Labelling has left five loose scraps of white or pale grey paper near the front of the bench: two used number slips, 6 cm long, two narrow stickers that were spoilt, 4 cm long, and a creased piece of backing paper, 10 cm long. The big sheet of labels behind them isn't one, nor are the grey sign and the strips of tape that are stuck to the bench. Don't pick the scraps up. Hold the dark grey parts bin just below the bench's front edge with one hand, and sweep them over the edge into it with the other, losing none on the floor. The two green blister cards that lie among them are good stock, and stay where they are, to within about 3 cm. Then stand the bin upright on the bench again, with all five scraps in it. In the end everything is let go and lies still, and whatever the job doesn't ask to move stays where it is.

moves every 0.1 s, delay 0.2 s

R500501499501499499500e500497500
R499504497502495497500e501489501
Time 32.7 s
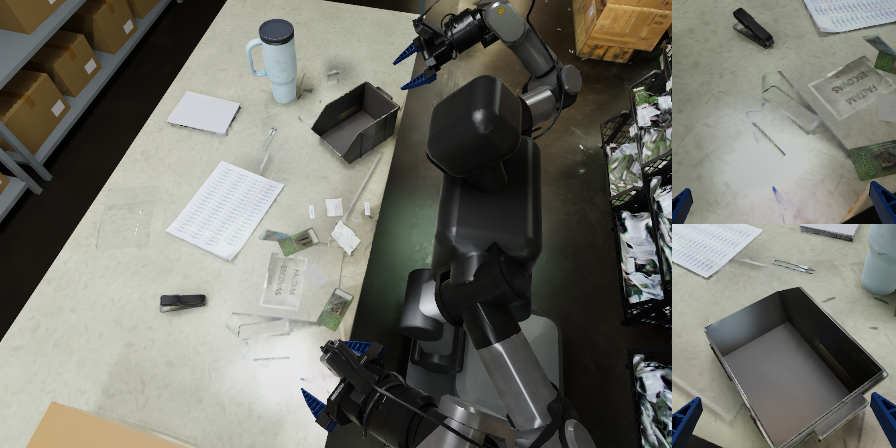C559 R546701496421561489486500599101e647695479 L497701297436560548561500579101e590697263

R498508494504490495500e500477502
R498513493505487493500e499468502
R497518491505485491500e496461503
R496522490504484490500e491457505
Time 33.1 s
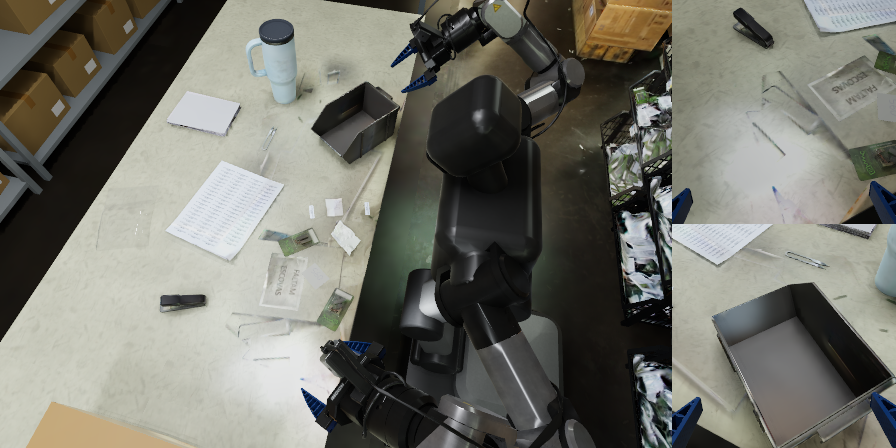C559 R545704494426565482473495596101e646687480 L497701297436560548561500579101e590697263

R497526490502483491500e487457506
R497528492501484492500e483460506
R498530494500486492500e479464508
R499529494499487493500e478470508
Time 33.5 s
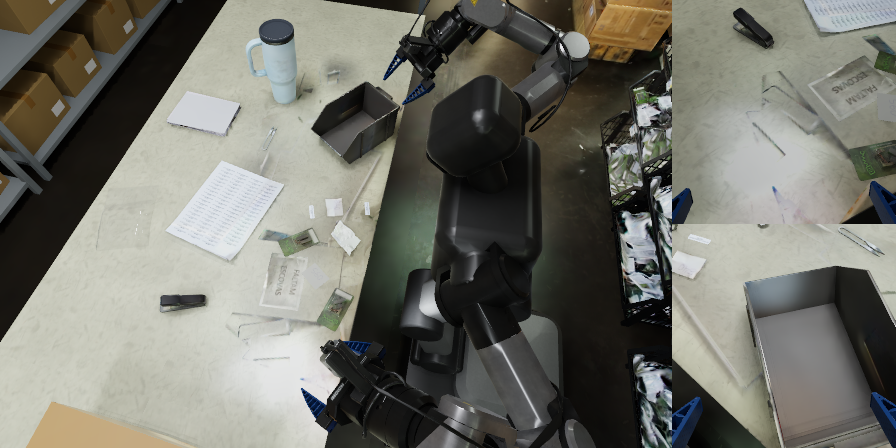C559 R543711490438573471452494587101e643674481 L497701297436560548561500579101e590697263

R500527496498490495500e480477508
R500522498498493496500e484485506
R501514499499497497500e490491504
R500506500e496496501
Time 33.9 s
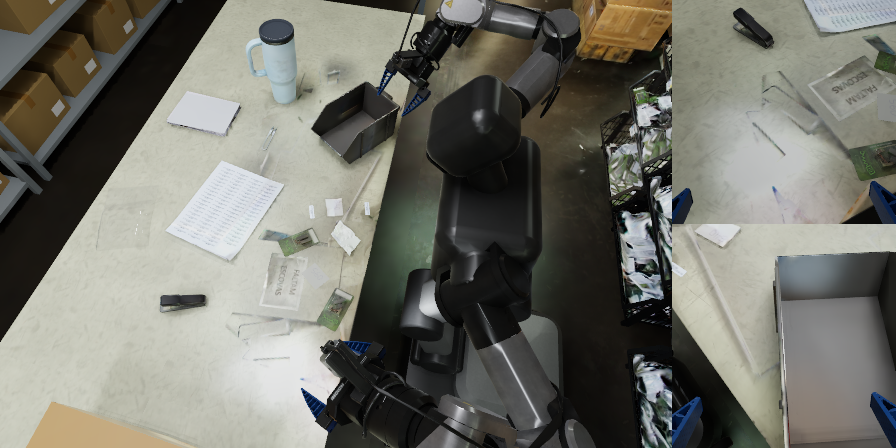C559 R542721488449576460437498577101e636663484 L497701297436560548561500579101e590697263

hold
hold
hold
hold
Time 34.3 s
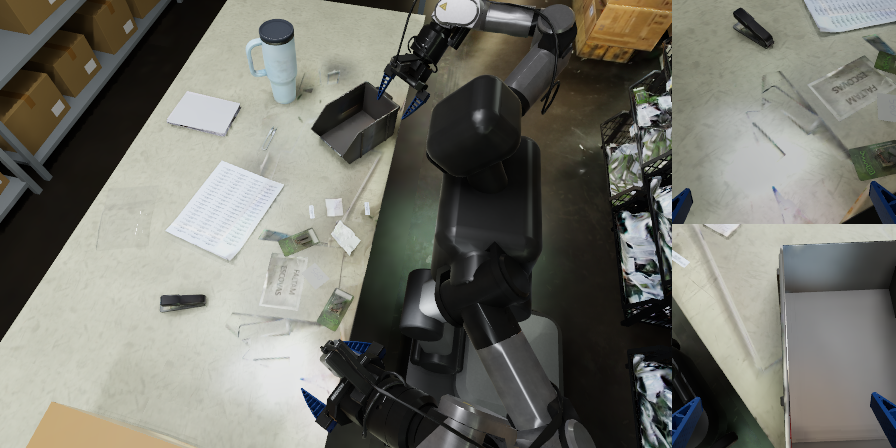C559 R542724488451577459436500577101e633661485 L497701297436560548561500579101e590697263

R498506498500499500460
R496511496500499500460
R496515496499499500472
R497515496499499500492
R497513497
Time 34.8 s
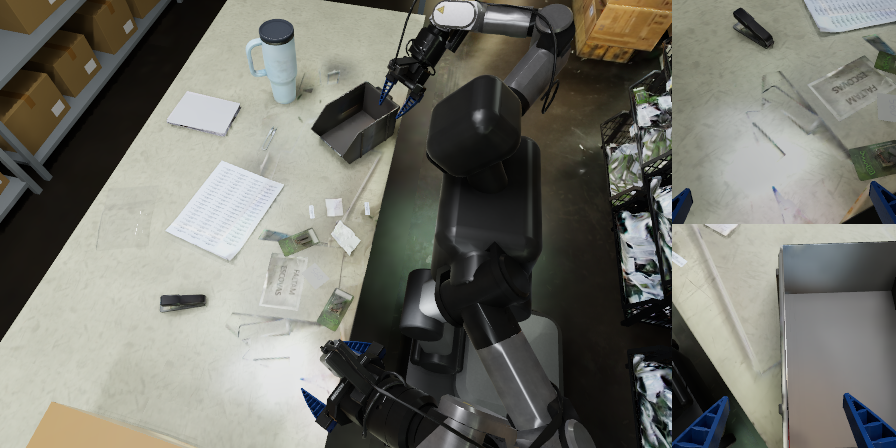C559 R541726487451577458435500576065e632661486 L497701297436560548561500579101e590697263

R496512496500499500464
R496513496500500500464
R496514496500500500478
R496515496
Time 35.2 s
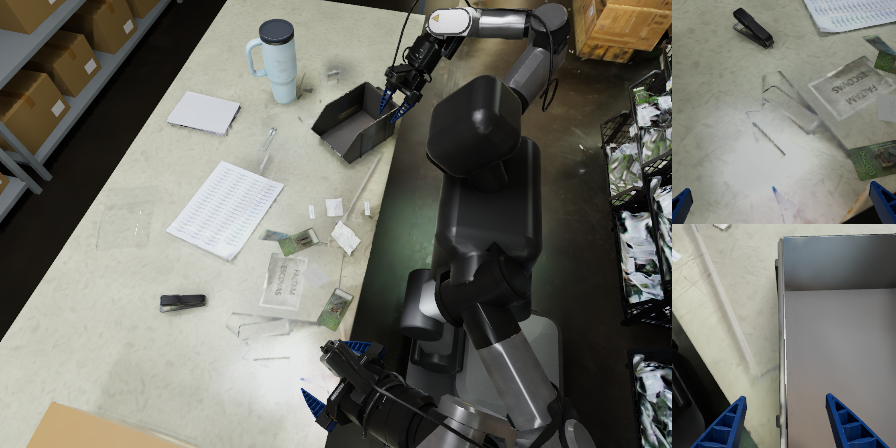C559 R539732486451576458435500576038e631662487 L497701297436560548561500579101e590697263

R497513497
R499507498500500499474
R500503499500500499474
R500501500500500500487
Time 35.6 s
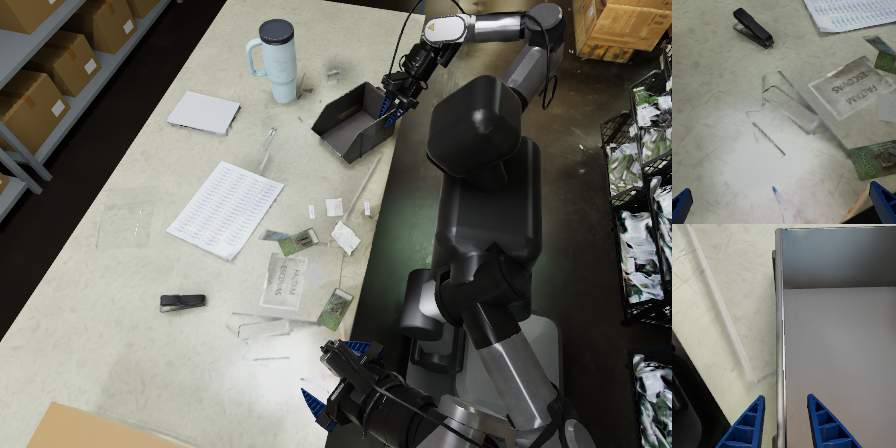C559 R538736484451576458435500576019e629662488 L497701297436560548561500579101e590697263

hold
hold
hold
R501495500
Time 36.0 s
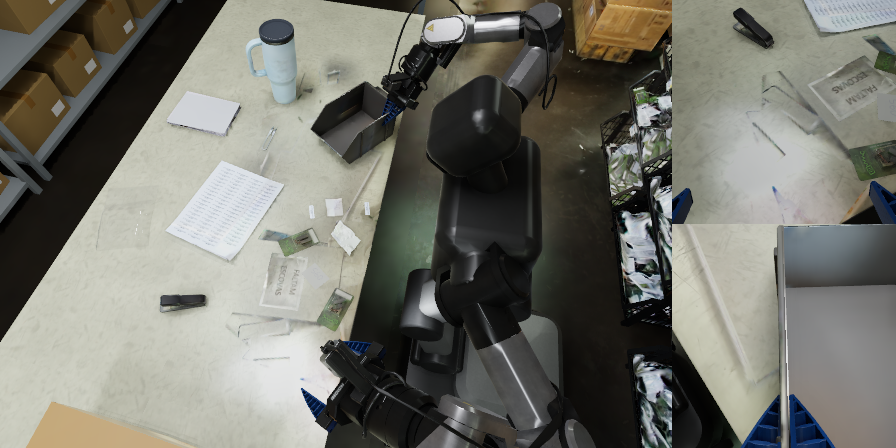C559 R538737484451576458434500575003e629662488 L497701297436560548561500579101e590697263

R501489500
R509471498
R518457497
R512470499
R502489500
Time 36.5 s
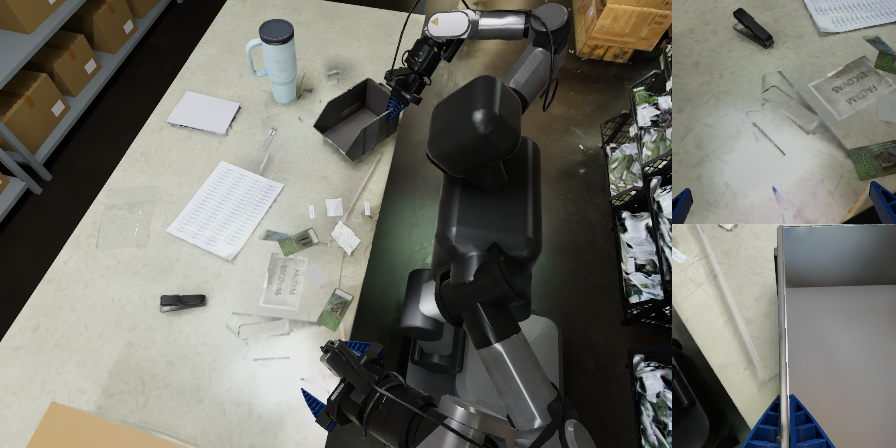C559 R541730483452577457434501575003e631662486 L497701297436560548561500579101e590697263

R499498500
R499498500
R499498501
R499498501
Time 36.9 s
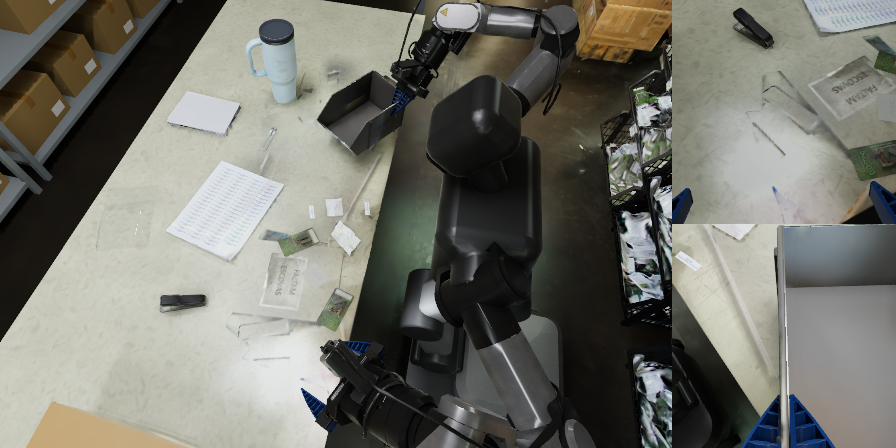C559 R543725483452577458434500575003e635661484 L497701297436560548561500579101e590697263

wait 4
R504501499500499499498e501499499
R514504497502495499498e504497495
R527507495504491498498e508494490
R539509492504488496498e511492485
R547510489504485496498e512489481
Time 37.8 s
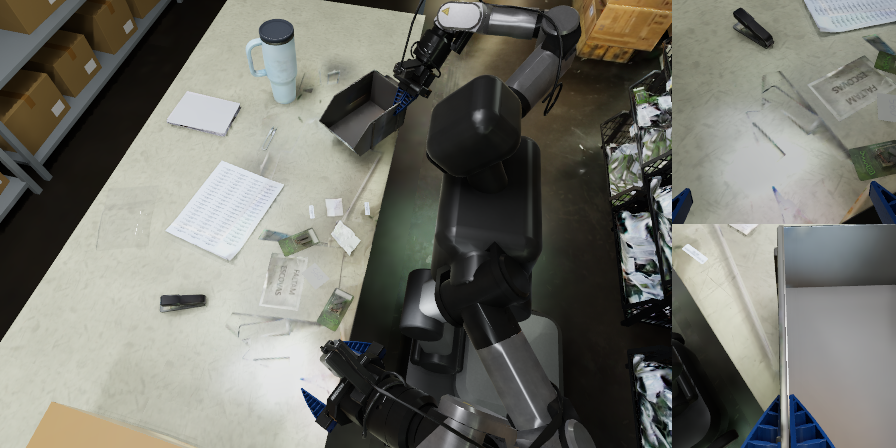C559 R546725483454578457431499572003e636660482 L497701297436560548561500579101e590697263

R553508485503483496498e513487477
R556506481502482496498e513486475
R555502479501482497498e511485473
R551499478500483498498e509485473
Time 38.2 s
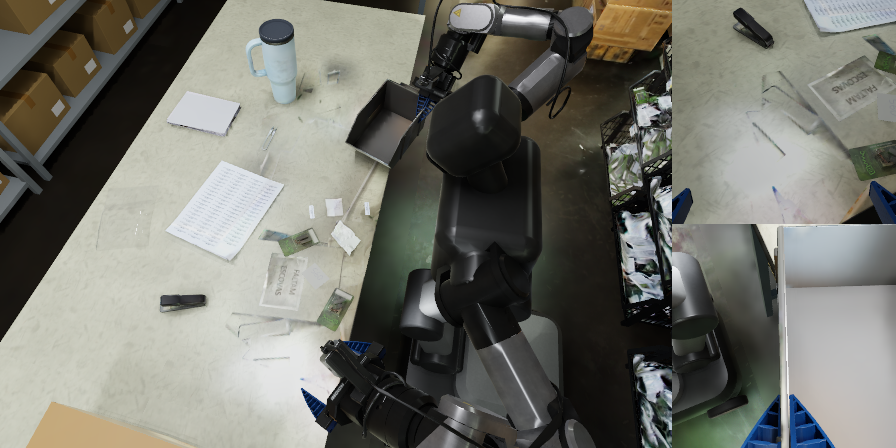C559 R565728478468582453416498553003e641656474 L497701297436560548561500579101e590697263

R545497478499485498498e506486475
R538495480498487498498e504487479
R529495484498490499498e502490484
R517497489498494499498e501494490
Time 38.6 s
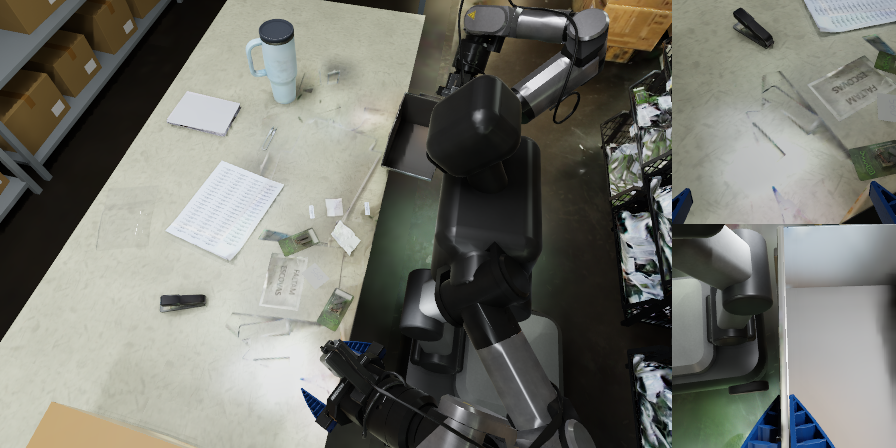C559 R585727469481583447405499531003e644651465 L497701297436560548561500579101e590697263

R507499494e500497496
R503501497
R502501498
R501501499
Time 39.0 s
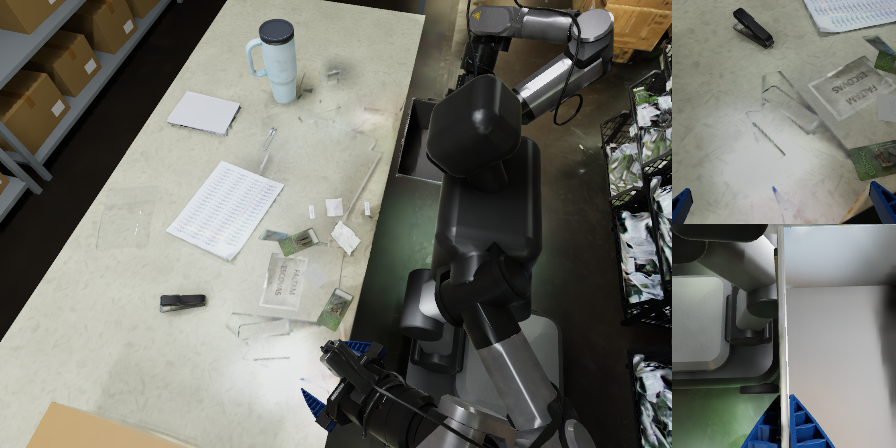C559 R590726466486582444403500524003e645649461 L497701297436560548561500579101e590697263

R501501499
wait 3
R501502500e502502499
R504506502500502501498e506507498
R506512503500504501498e511515498
R508519504499505502498e516523499
R508526503498506503498e518531501
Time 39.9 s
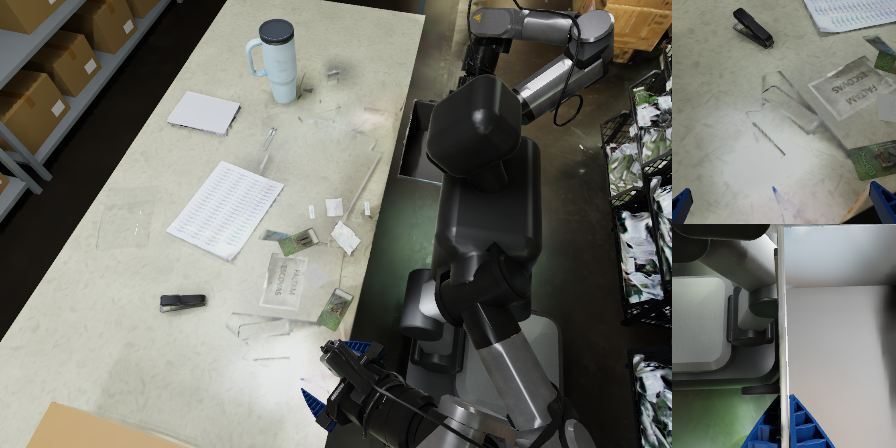C559 R592728466486582444403500525003e646651461 L497701297436560548561500579101e590697263

R507533501497507503498e519538501
R505538497495506503498e518544502
R501543492494505504498e516549504
R497547486493503504498e512553504
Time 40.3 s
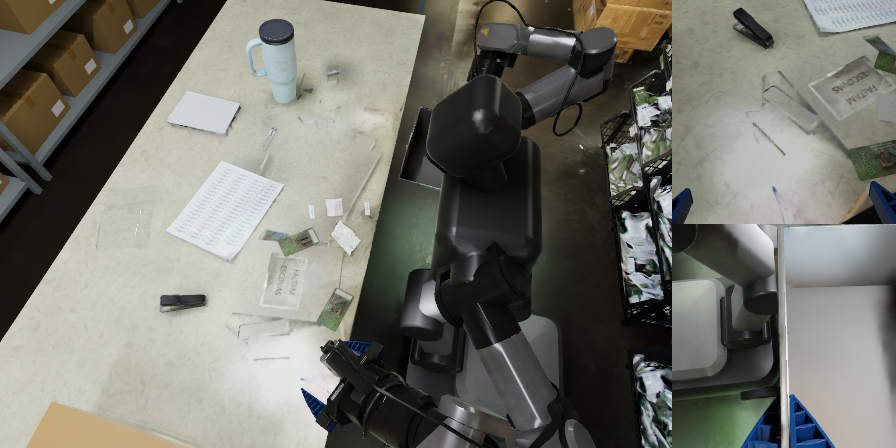C559 R596740467480580443406500533003e653663461 L497701297436560548561500579101e590697263

R491548480492501503498e507556505
R486547475491499503498e502557506
R482545471491497504498e498555506
R480541469492496504498e493551505
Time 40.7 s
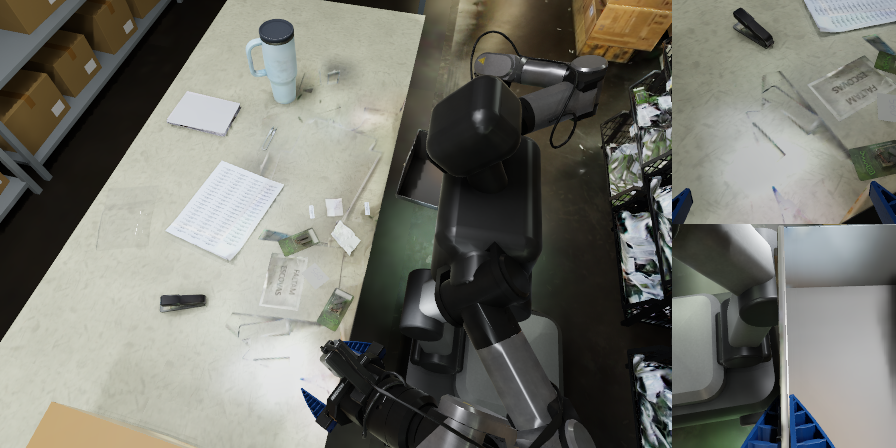C559 R596759461476574437407501536003e657683463 L497701297436560548561500579101e590697263

R478536468493495503498e490547504
R479530470494494502498e488541505
R481523474495494503498e488533504
R485516480496496502498e490524502
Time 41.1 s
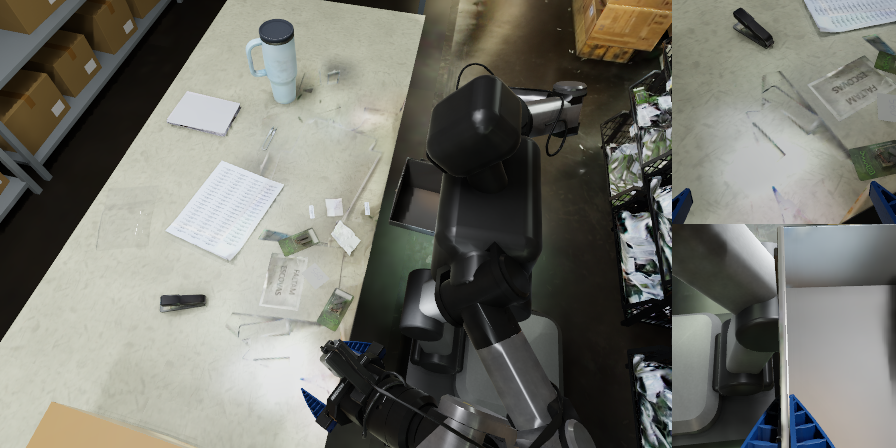C559 R590776449479567428404501529003e655702465 L497701297436560548561500579101e590697263

R490509488498498501498e494515501
R495503495e497506500
R497500499
R498499499
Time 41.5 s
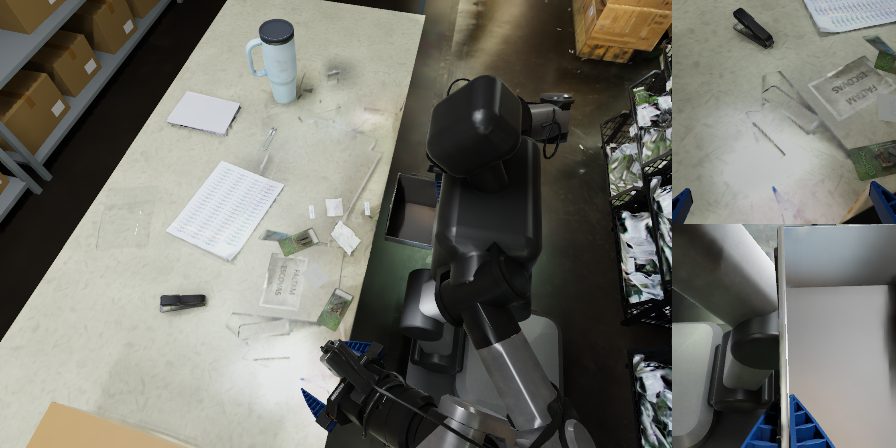C559 R585781442482563425403501524003e651711466 L497701297436560548561500579101e590697263

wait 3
R497502495e499503500
R493506483500499498498e497509498
R487510467500498497498e494516497
R478509453500498498498e492521496
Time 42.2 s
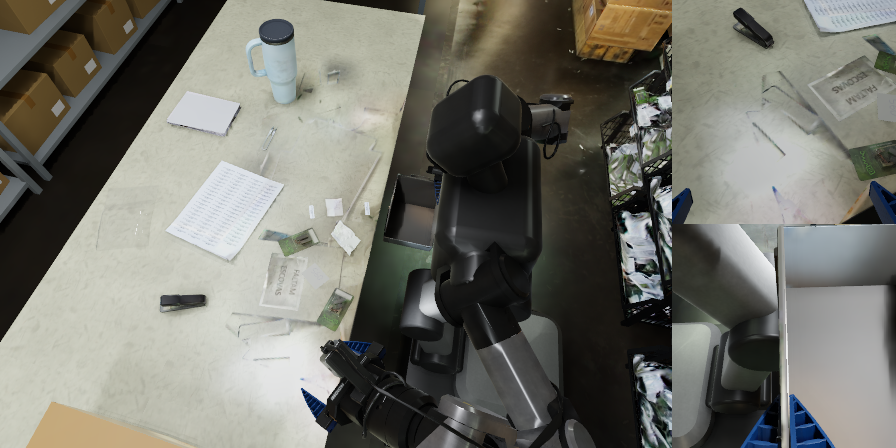C559 R584783440483564425403503524003e651713466 L497701297436560548561500579101e590697263

R472504445e490524495
R468496443499499503498e488524495
R468489447499499505498e489522495
R474486457498500505498e490518496
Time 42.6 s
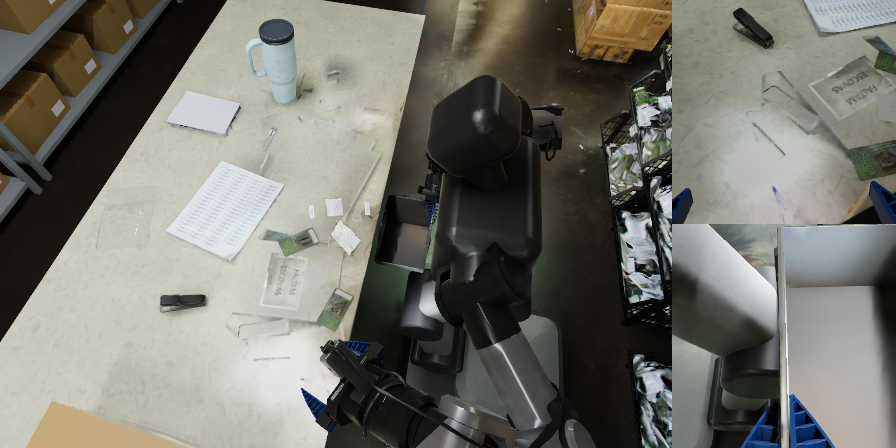C559 R576786423485565426403505524003e648720464 L497701297436560548561500579101e590697263

R483487472498500504498e493511497
R493494488e497505499
R497498497
hold
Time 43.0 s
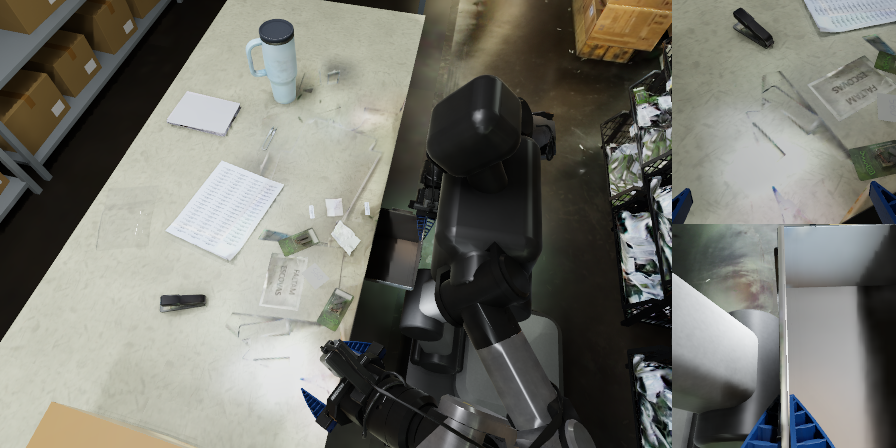C559 R567782408482563424403501524003e645726463 L497701297436560548561500579101e590697263

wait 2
Le500501500
L499501501501501500500e498503500
L497503503503502501500e496507500
L495505505505503501500e495511500
L494505507506503502500e492515500
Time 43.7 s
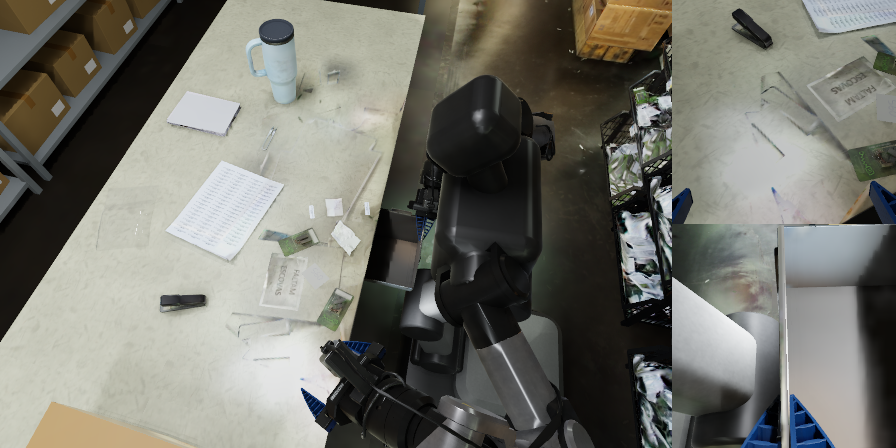C559 R567781408482563424403500524003e645726463 L496701298437560550561500579101e590698263

L493506510507504502500e490518501
L491507513508506502500e487520501
L488508516509507503500e483523502
L487508521510508503500e480525503
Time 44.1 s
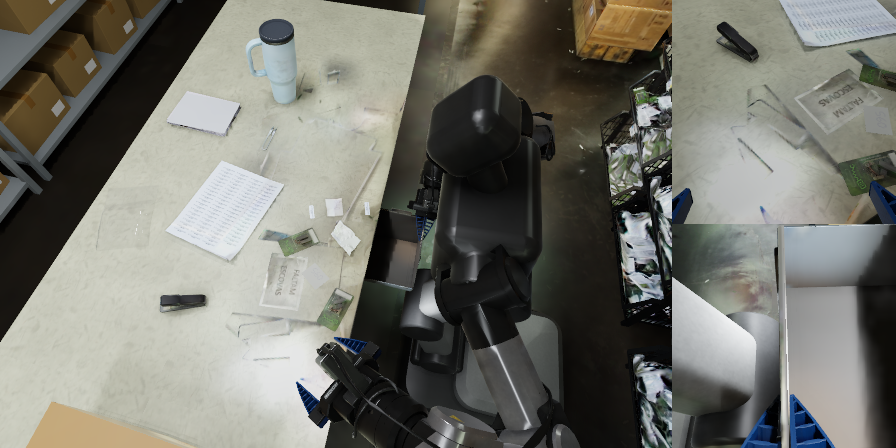C559 R567781408482563424403500524003e645726463 L494704301439554558566495575101e586704263

L486508525511509503500e477527505
L485508530512511503500e474527506
L485508536512513504500e470528508
L486506543512514504500e466528511
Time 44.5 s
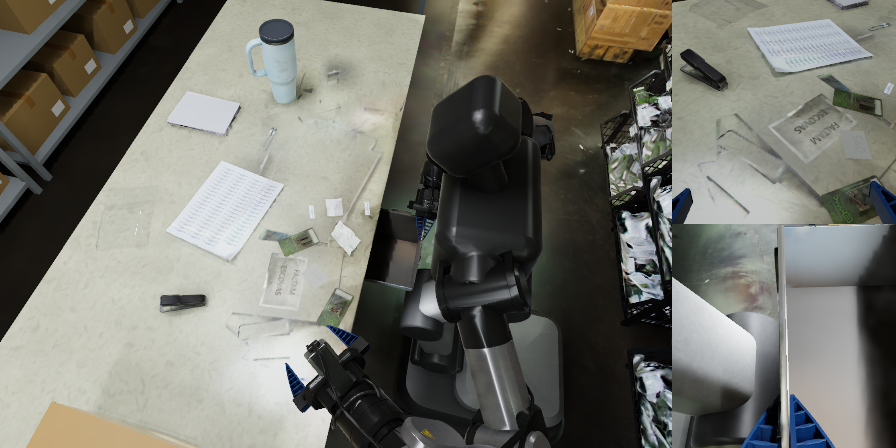C559 R567781408482563424403500524003e645726463 L489707310445542572575487565101e578714265

L486504549512516504500e463526514
L487502554511518505500e459523516
L491499561510519505500e456521519
L495496567510520506500e454519523
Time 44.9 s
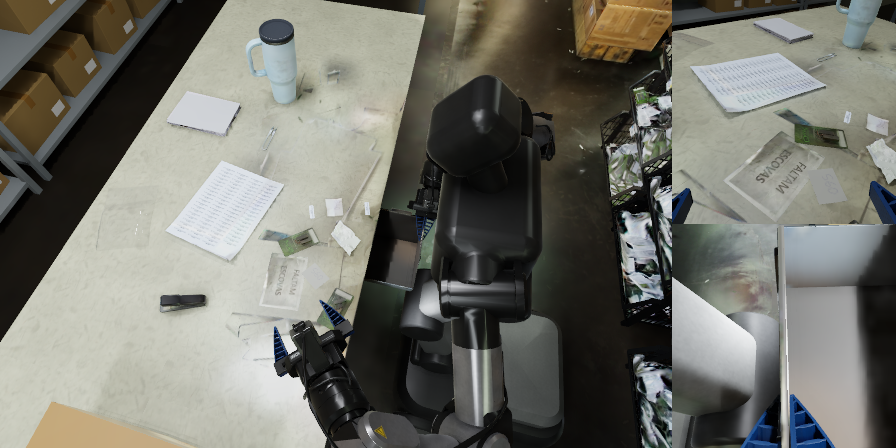C559 R567781408482563424403500524003e645726463 L483710328460527588588483545101e564725270

L500494571509522506500e452515526
L506492574507523506500e449509529
L513490577505524508500e449504532
L520490579503525509500e449499535
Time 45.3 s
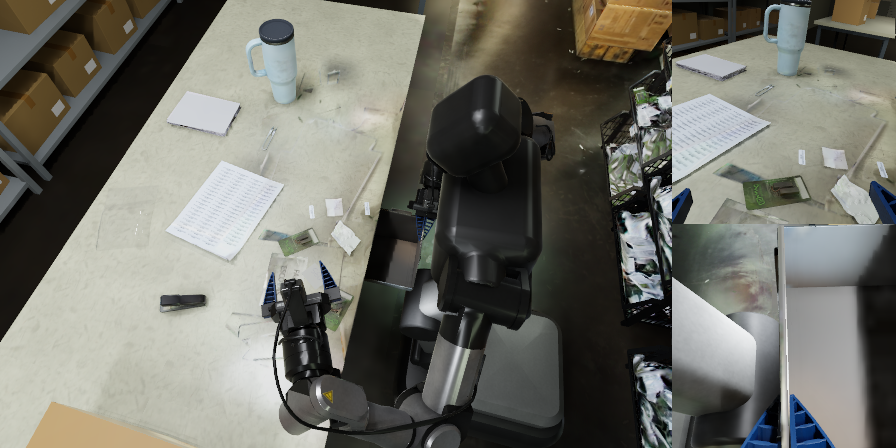C559 R567781408482563424403500524003e645726463 L482709355486513598598486516101e546731279

L528491578502526509500e450494538
L536492576500526511500e453488540
L542495572498526512500e455483542
L547499567496526513500e458478543
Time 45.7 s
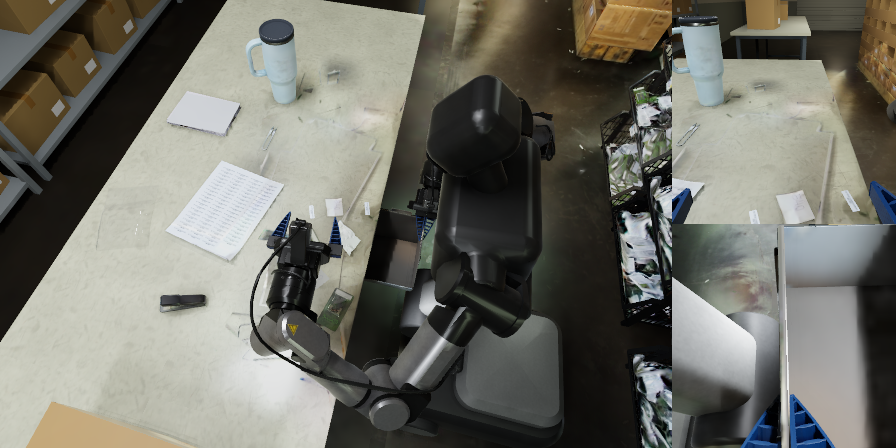C559 R567781408482563424403500524003e645726463 L491706386520509598598499480101e526730293

L551505561494526514500e463473544
L554510553493525515500e468470543
L553516545492523516500e473467542
L550523537491522517500e477464541
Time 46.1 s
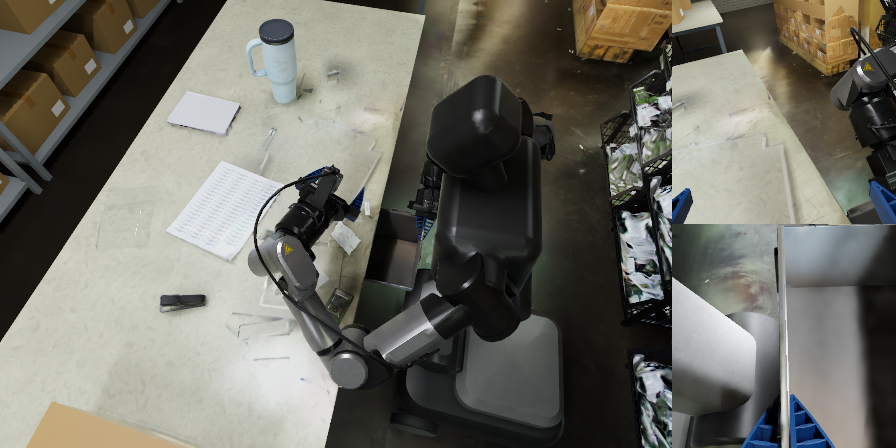C559 R567781408482563424403500524003e645726463 L514707414554524581580515442101e509720312

L546529529489521518500e482461541
L540533521488520519500e487460540
L532536514488518520500e491460538
L523538507488516520500e496461534
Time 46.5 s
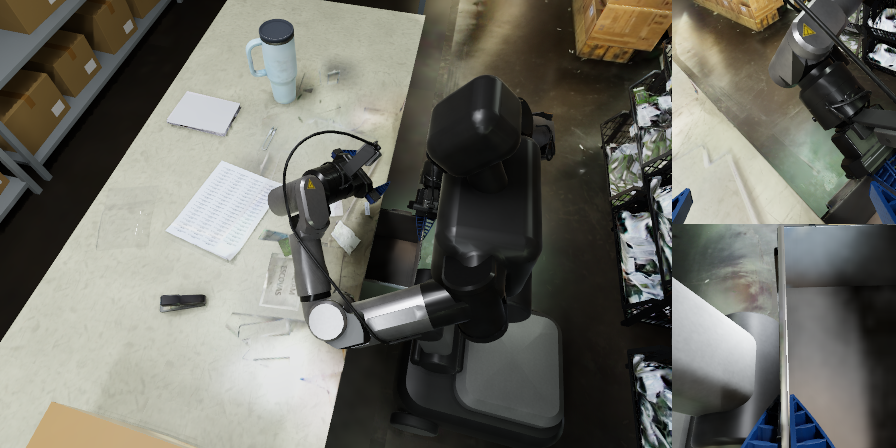C559 R567781408482563424403500524003e645726463 L530717426565546560558522421101e502707326

L514538502488515520500e499461532
L505537498488513520500e503462530
L498535495489512520500e505464527
L490532493490511520500e507466524
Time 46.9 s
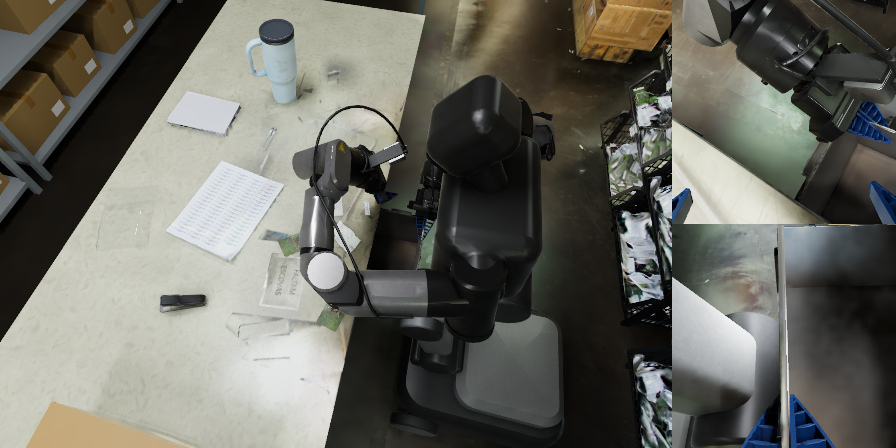C559 R567781408482563424403500524003e645726463 L539732428560572536532520407101e500692340

L484528491490509519500e509469522
L480523490490507518500e510471519
L478518490491506516500e510474516
L477513491493505515500e510477513
